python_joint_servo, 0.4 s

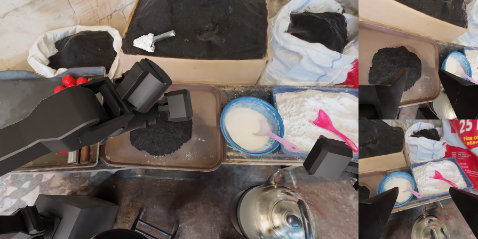R joints 1 70 73 -44 -1 0, 353 -302 271, 75 3 -66, 3 -100 -1, 86. L joints -38 97 86 -45 -12 -54, 366 72 190, 57 -17 -80, 24 -90 36, 55. Camera 176 -31 628, 36 11 -92, 29 -96 0
right.servo_j([0.011, 1.223, 1.279, -0.773, -0.017, -0.006])
right.gripper.move(0.086)
left.servo_j([-0.659, 1.686, 1.496, -0.777, -0.213, -0.950])
left.gripper.move(0.055)

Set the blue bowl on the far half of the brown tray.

left.servo_j([-0.807, 1.992, 1.724, -0.720, -0.181, -1.245])
left.gripper.move(0.045)
